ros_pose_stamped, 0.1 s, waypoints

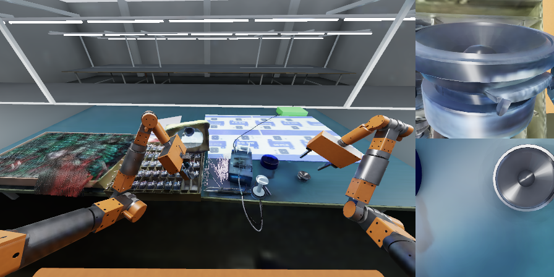R 551 -523 137, 32 18 -93, -59 -73 -34, 84. L 474 97 143, -8 -41 -91, -100 2 8, 59. Base. Camera 54 0 612, 83 0 -56, 0 -100 0
right_pose: {position: {x: 0.5513, y: -0.5230, z: 0.1371}, orientation: {x: -0.922, y: 0.339, z: -0.120, w: 0.140}}
right_gripper: {position: 0.0839}
left_pose: {position: {x: 0.4744, y: 0.0969, z: 0.1434}, orientation: {x: 0.688, y: -0.693, z: 0.120, w: 0.176}}
left_gripper: {position: 0.0589}
base: {forward: 0.0000, left: 0.0000, turn_left: 0.000}

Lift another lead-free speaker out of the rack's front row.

right_pose: {position: {x: 0.5514, y: -0.5235, z: 0.1423}, orientation: {x: -0.922, y: 0.339, z: -0.120, w: 0.140}}
right_gripper: {position: 0.0838}
left_pose: {position: {x: 0.4731, y: 0.0968, z: 0.1418}, orientation: {x: 0.682, y: -0.687, z: 0.155, w: 0.199}}
left_gripper: {position: 0.0183}
